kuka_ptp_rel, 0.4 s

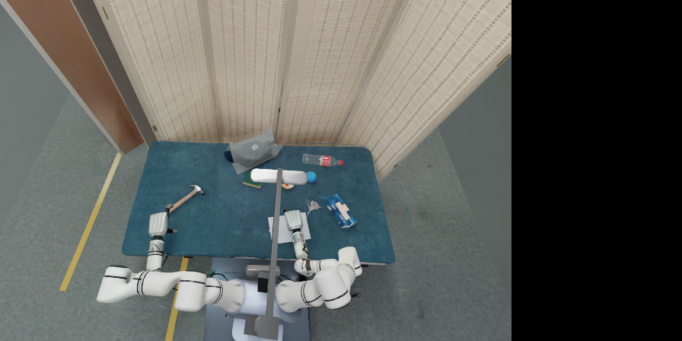R joints 29 -112 10 -84 -56 74 -63, 386 -148 31, 14 38 -92, 92 30 26, 66, tips -38 85 129, -53 141 138, -39 80 76, -54 83 61, -64 75 55. L joints -5 -64 -4 -99 77 84 5, 324 417 192, 51 -40 -77, 86 21 46, 105, tips -2 57 150, 11 154 149, 18 84 88, 28 75 77, 50 74 67. Camera -84 33 1412, 49 0 -87, 2 -100 1

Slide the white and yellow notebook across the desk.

R: PTP_REL {A1 0.13, A2 -0.67, A3 0.09, A4 1.46, A5 -0.27, A6 -0.39, A7 0.60}
R: GRIP(62.0)
